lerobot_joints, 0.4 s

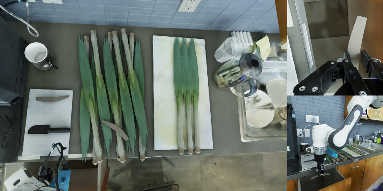R joints 12 22 38 -129 -22 144 -10, 338 414 126, 0 0 -100, -97 25 0, 25. Camera 489 141 998, 15 -16 -97, -16 -98 14
{"j1.pos": 11.8, "j2.pos": 22.1, "j3.pos": 38.0, "j4.pos": -129.1, "j5.pos": -22.4, "j6.pos": 143.6, "j7.pos": -10.0, "grip.pos": 29}

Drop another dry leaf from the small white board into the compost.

{"j1.pos": 12.2, "j2.pos": 22.5, "j3.pos": 38.0, "j4.pos": -127.7, "j5.pos": -22.5, "j6.pos": 143.1, "j7.pos": -10.1, "grip.pos": 1}
